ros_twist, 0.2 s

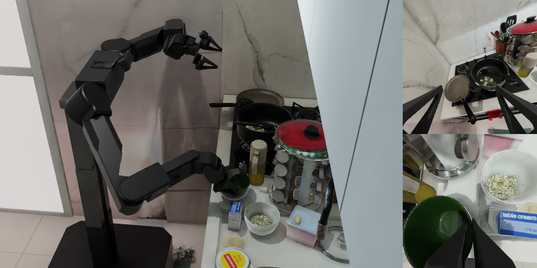R 531 -256 62, 57 8 -81, -2 -99 -11, 9. L 423 221 374, 94 0 -35, -12 -94 -31, 99. Camera 538 -1553 1206, -8 82 -56, 99 10 0

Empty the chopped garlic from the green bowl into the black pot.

right_twist: {linear: {x: 0.009, y: 0.003, z: -0.028}, angular: {x: 0.00, y: 0.00, z: 0.00}}
right_gripper: {position: 0.000}
left_twist: {linear: {x: 0.000, y: 0.000, z: 0.000}, angular: {x: 0.00, y: 0.00, z: 0.00}}
left_gripper: {position: 0.099}
